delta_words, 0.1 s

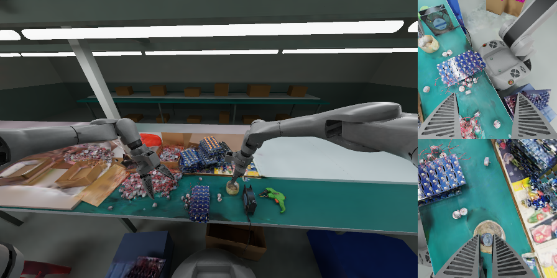R 149 626 484, -16 98 6, 36 0 93, 24. L -234 525 367, 37 90 -23, -51 0 -86, 118. Base. Camera 725, 0 54 84, 100 1 0

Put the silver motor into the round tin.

R right 2 up 1 away 1 tipaway 0 close 5 L right 0 B500500500
